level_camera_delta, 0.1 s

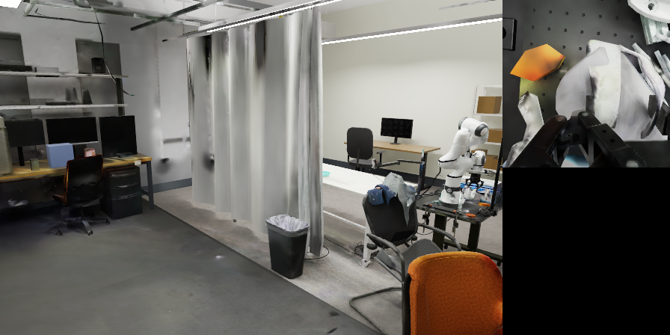R 1944 851 2921, -18 97 -19, -72 1 70, 58. Camera 967, 0 22 98, 100 0 0

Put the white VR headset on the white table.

R497469501500500500459
